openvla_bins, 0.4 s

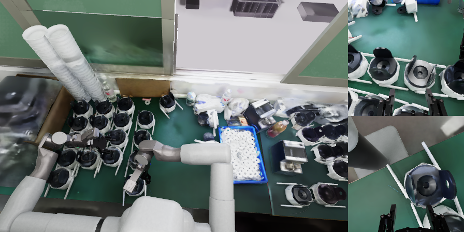R -176 352 966, -18 72 67, -88 -42 21, 54. L -338 163 972, 77 22 60, 11 87 -47, 55. Camera 1172, 2 -48 -88

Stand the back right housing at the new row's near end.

191 116 120 117 154 196 202 128 128 128 128 128 128 205
